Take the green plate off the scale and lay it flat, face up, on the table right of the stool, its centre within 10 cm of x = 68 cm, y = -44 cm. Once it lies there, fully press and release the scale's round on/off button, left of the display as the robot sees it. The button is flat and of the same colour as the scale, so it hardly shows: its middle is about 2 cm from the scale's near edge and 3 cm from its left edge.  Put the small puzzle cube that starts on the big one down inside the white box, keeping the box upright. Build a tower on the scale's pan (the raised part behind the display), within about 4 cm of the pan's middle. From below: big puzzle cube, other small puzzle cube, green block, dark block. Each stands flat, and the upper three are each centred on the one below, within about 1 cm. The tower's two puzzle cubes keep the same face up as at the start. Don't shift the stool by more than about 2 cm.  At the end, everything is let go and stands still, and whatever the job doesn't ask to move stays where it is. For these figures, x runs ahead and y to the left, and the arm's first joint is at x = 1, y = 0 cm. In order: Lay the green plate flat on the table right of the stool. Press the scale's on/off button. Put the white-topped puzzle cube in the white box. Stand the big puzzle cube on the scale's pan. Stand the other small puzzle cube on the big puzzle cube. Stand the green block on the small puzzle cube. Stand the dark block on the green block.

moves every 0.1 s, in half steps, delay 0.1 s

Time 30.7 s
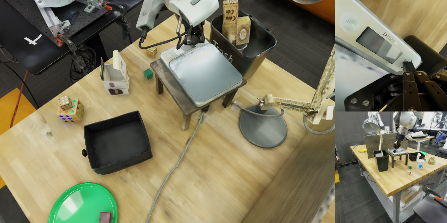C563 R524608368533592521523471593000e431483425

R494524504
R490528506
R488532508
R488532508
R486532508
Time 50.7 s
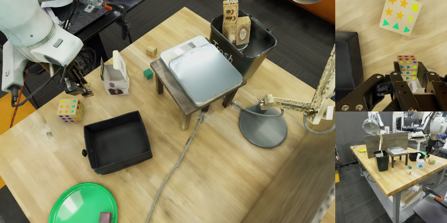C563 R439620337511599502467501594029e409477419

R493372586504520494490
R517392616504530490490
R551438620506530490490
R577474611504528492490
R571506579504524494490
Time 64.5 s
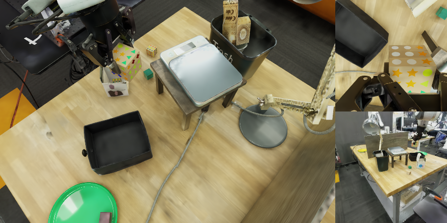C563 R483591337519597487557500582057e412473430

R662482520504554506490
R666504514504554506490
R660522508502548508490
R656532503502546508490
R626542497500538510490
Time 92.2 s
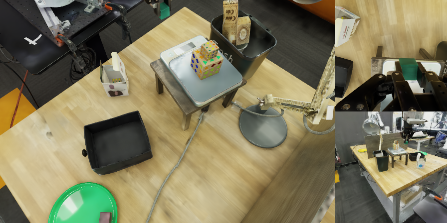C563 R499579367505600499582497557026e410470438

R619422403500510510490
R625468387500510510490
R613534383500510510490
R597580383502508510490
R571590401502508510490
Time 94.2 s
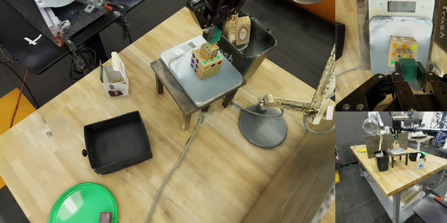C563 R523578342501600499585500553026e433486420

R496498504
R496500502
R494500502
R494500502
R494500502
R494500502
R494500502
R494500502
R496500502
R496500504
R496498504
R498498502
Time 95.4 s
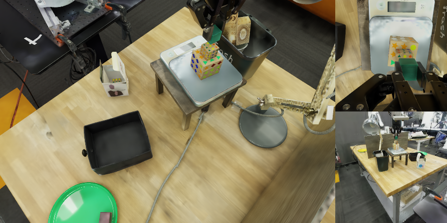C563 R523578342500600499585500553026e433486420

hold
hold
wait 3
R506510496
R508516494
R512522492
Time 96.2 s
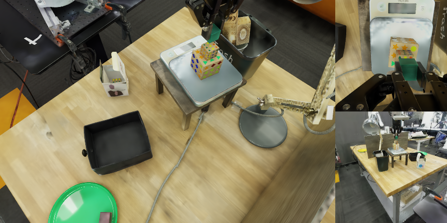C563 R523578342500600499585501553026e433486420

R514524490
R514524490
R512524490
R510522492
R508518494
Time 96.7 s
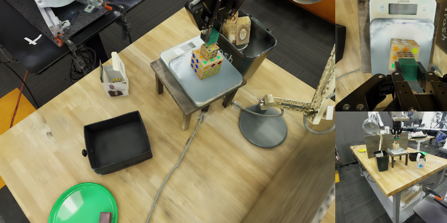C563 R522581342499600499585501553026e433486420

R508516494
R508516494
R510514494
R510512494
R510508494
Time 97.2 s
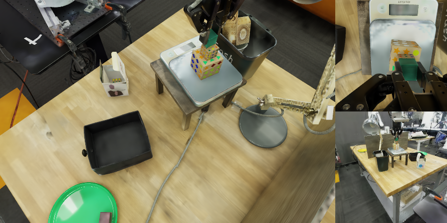C563 R522582343499600499585501553026e433486420

R510508492
R510508492
R510508492
R510508494
R508506494
R506504496
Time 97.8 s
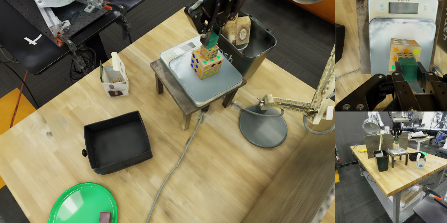C563 R523583342500600499585501553026e433486420

R506502498
R504500498
R504498498
R504498498
R504498498
R504498498
R502498498
hold
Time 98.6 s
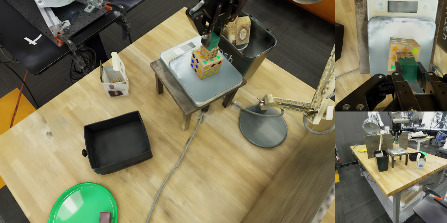C563 R523583342500600499585500553026e434487420

hold
hold
hold
hold
R498500500502502500522
R498500500502502500522
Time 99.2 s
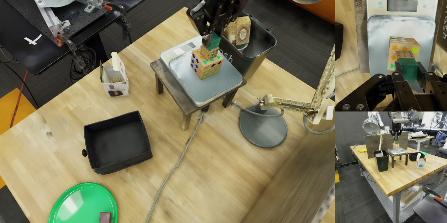C563 R524583342501600498585500553026e434487419

R498500500502500500522
R498500502502500500513
R486484524502500500506
R474468546
R446440529496506498500
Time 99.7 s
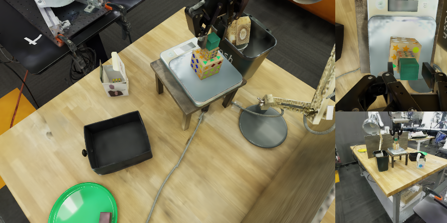C563 R523583342500600499585500553050e432486420

R416416509492510498500
R388428455482522496500
R371452413476530494500
R369500385474532494500
R377542375474530492500
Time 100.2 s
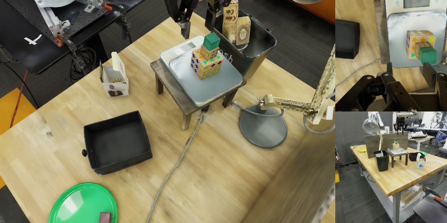C563 R507572328502599488592503539049e425481421

R387574375478524494500
R395588379480522494500
R403596377480520494500
R409600375480520494500
R411600375478522496500
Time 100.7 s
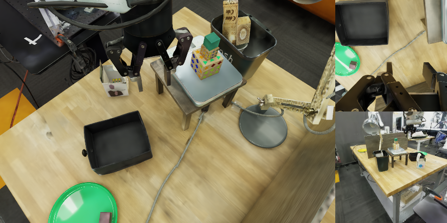C563 R489586306503597477597503525049e424484415

R413600373476522496500
R413598371476524494500
R415596369476524494500
R417592363476524494500
R421592359476522496500
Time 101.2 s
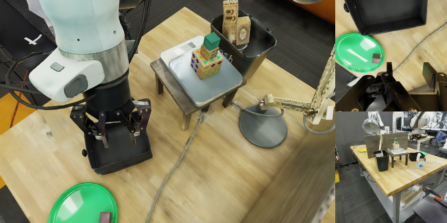C563 R471605283501594466600502509049e426495403

R433604363478520496500
R447618367480518496500
R471624388484512496500
R491626406488506496500
R507598426490502496500
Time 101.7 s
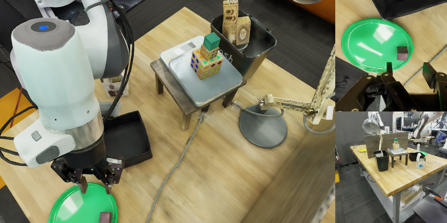C563 R459628264497591459600502498049e428512389

R515572440492500496500
R518532456492498496500
R516506468492498496500
R514490478494498496500
R510484484494498496500
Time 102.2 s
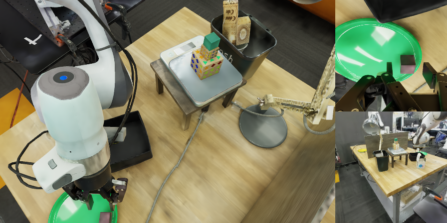C563 R460638258497590457600502497049e429526384

R508486488
R506490492
R504492494
R502496496
hold
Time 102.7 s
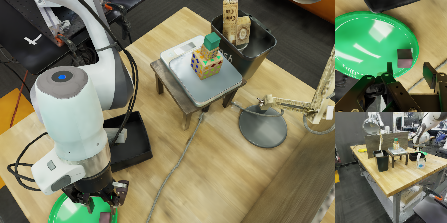C563 R461637257499589455600499497049e429526384

hold
hold
hold
hold
hold
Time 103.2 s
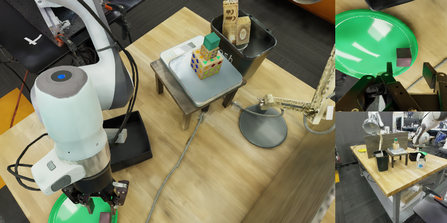C563 R461637256499589455600500498049e429527383

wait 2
R498518488500498502500
R500538474500496502500
R498550470500494502500
R498556472
R502542478
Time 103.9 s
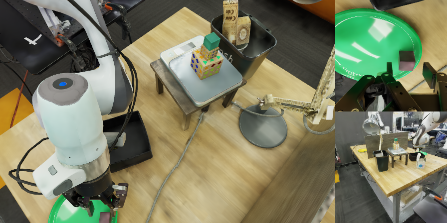C563 R459643254499589455600501500049e428531382

R506522484
R510506488
R512496490
R510496494
R508498496
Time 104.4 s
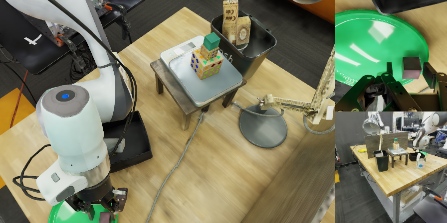C563 R460645253499589454600501501049e428535381

R506500498
hold
R500504500502500500460
R498504502502500500460
R498502502502500500460
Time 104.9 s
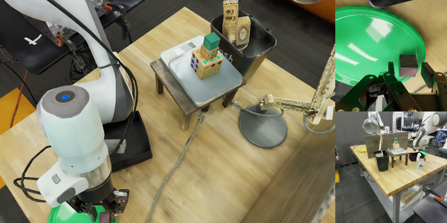C563 R461645252500589455600500501035e427536380

R498500502502500500465
R500500502500500500474
R500500502500500500475
R500500502500500500475
R502472510
R502444518
R520406548500494500490
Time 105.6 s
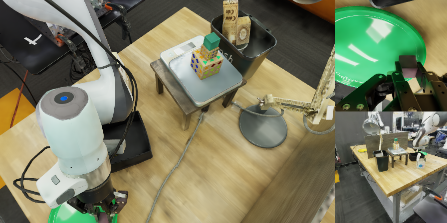C563 R461644252501589455600500501025e427533381

R535376580500490502490
R551362618502484502490
R561358645502482502490
R560362663504480504490
R554366671504480504490
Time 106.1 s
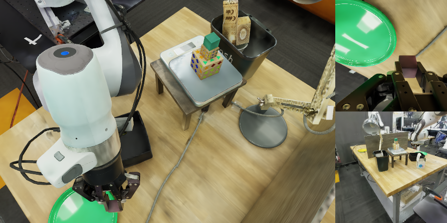C563 R476620265506589454599499512025e430513391

R548370672502480504490
R542372670502482502490
R538374666502482502490
R536374664502484502490
R534376662502484504490
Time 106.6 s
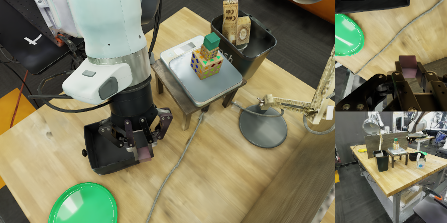C563 R492597289512589456596500527025e428492408

R534376660502486502490
R536380660502490502490
R538384660502490502490
R542392660502490500490
R544400660502490500490
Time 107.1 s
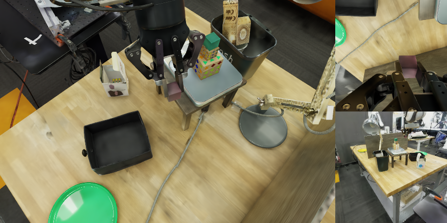C563 R505576312516589457593501537025e423479423

R550422662502486500490
R556442665504482500490
R557486645502482500490
R557520621502484500490
R539542568502490500490
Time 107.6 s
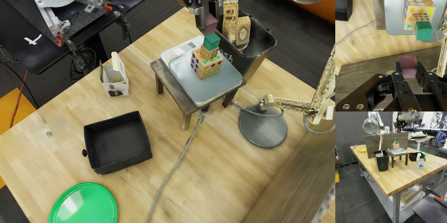C563 R521565338522589461586501550025e418474433

R524550524500494500490
R508538498
R500524490
R498512490
R496502490
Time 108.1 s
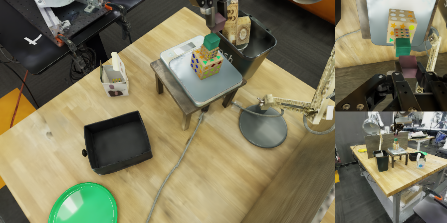C563 R524571342522590463585501553025e420474433

R496500492
R496500492
R496502494
R494504498
R496506500
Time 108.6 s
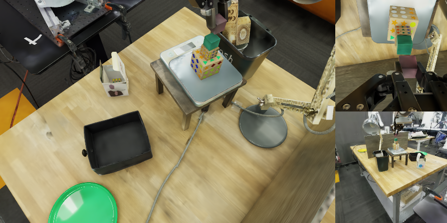C563 R524570340523589461585501553025e420474433

R496506504
R496504506
R498502506
R498500504
R498498504
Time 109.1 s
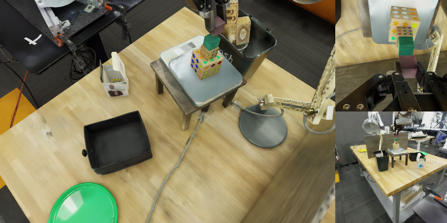C563 R524571340523589461585501553025e420475433

R500496504
R500496504
R500496504
R500496504
R498496502
R498496502
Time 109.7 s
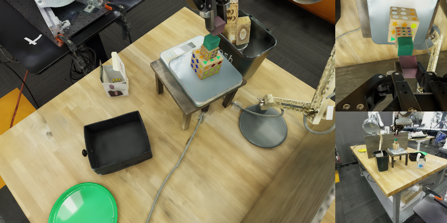C563 R524571341523589461585501553025e420474433

R496496500
hold
hold
hold
hold
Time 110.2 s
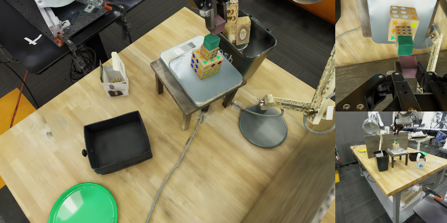C563 R524571341523589461585501552025e420474433

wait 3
R502510500
R504518498
R506522498
R508524496
R510522494
R510522494
R508520494
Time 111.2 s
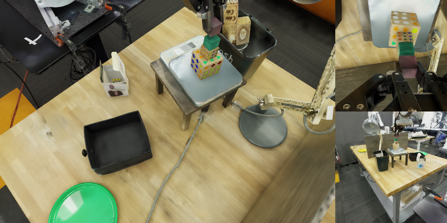C563 R523573342522590462585501553025e420474433

R506518496
R508516496
R510516494
R510512494
R512510492
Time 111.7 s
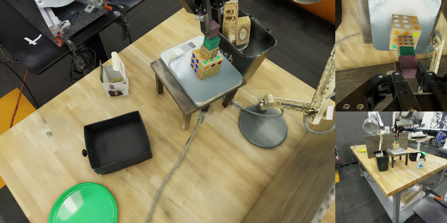C563 R522575342522590462585502553025e420474433

R512508492
R512508492
R512508492
R510508492
R508508492
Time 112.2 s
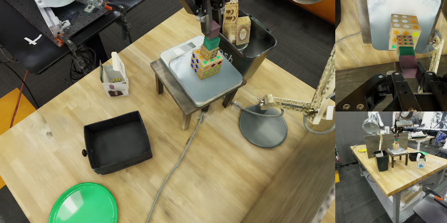C563 R523576342523589462585501553025e420475433

R506504494
R504502496
R504502496
R504502496
R504502496
R502502498
hold
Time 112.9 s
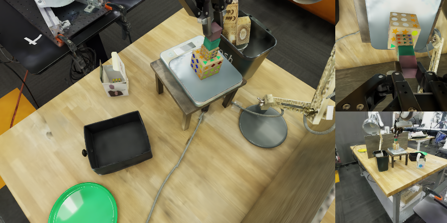C563 R524576341523589461585501553025e421475432

hold
hold
hold
R498502500502500500522
R498500500502500500522
R498500500502500500522
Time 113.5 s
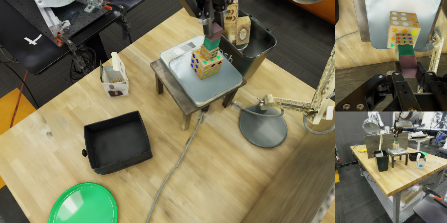C563 R524577341523589461585501553034e421475432

R498496500502500500514
R490480516500500498505
R480468532
R461452558500500498505
R439440583
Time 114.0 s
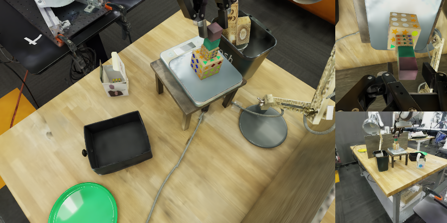C563 R524576342523589461585501552049e419474433

R423438595502498500520
R411440597502498500518
R419452583502498500514
R429466571
R448482552
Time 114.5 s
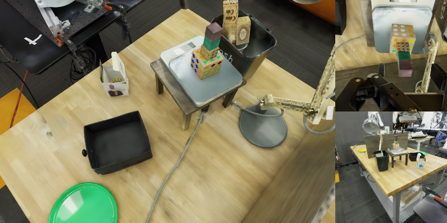C563 R513566353524589462585500553070e408469440

R464492540
R476498530
R482498524
R486498522
R486496520
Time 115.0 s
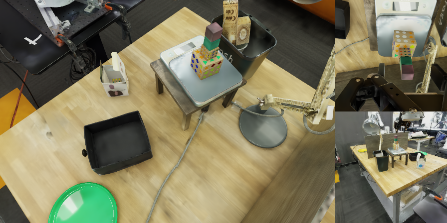C563 R511566356523589462585500553070e403468443

R488494518
R490494514
R492494508
R496498504
hold
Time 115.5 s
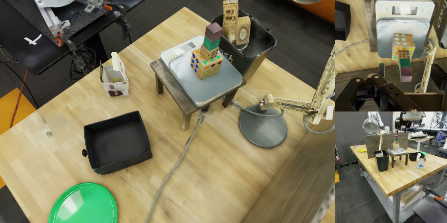C563 R509565358524589462585500553070e401468444

R502502498
R504502496
R504502496
R504502496
R504502496
R504502496
R504502496
R504502496
R504502496
R504502496
R504500496
R504498496
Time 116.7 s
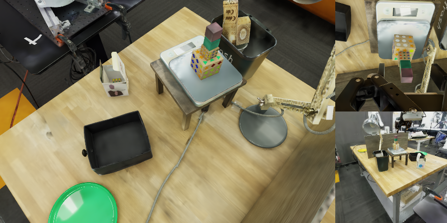C563 R509565358524589462585500553070e401468444

R504498496
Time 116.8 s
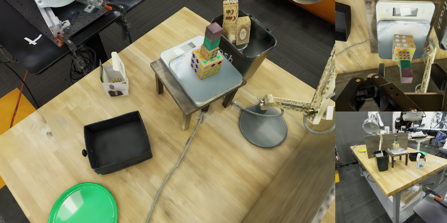C563 R509565358524589462585500553070e401468444

done
